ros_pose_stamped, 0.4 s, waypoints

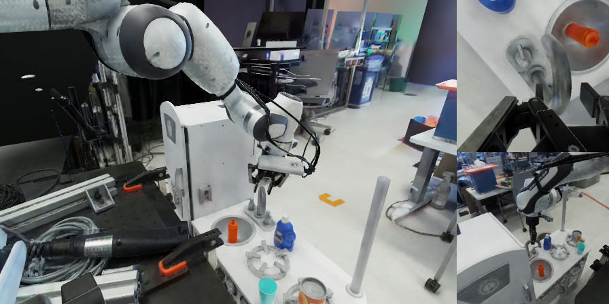R 695 202 156, -11 18 -98, -87 46 18, 46. Camera 222 -418 647, 44 80 -41, 88 -48 0
pose: {position: {x: 0.6950, y: 0.2019, z: 0.1562}, orientation: {x: -0.509, y: 0.854, z: 0.107, w: 0.001}}
gripper: {position: 0.0456}

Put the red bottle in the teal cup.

pose: {position: {x: 0.6866, y: 0.2024, z: 0.1952}, orientation: {x: -0.508, y: 0.855, z: 0.106, w: 0.002}}
gripper: {position: 0.0477}
